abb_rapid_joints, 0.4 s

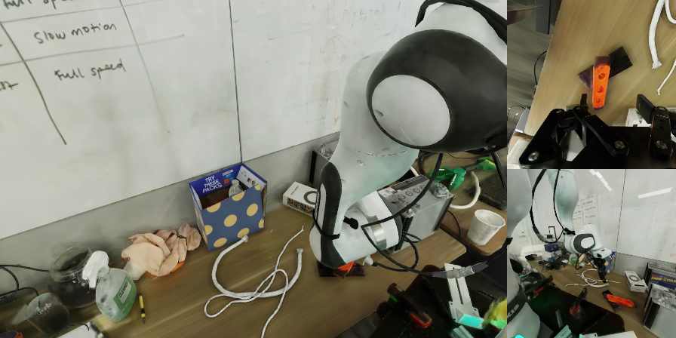R joints 30 29 -33 -154 26 186 50, 394 -140 204, 8 -28 -96, 97 26 1, 72. Camera 117 398 902, 64 -48 -59, -62 -78 -4
MoveAbsJ [29.6,29.3,-32.5,-154.5,26.0,185.8,50.0], vmax, fine, tool0;
g_MoveTo 71.9;

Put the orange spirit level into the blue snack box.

MoveAbsJ [17.0,33.9,-22.6,-150.8,23.2,188.7,50.2], vmax, fine, tool0;
g_MoveTo 65.8;
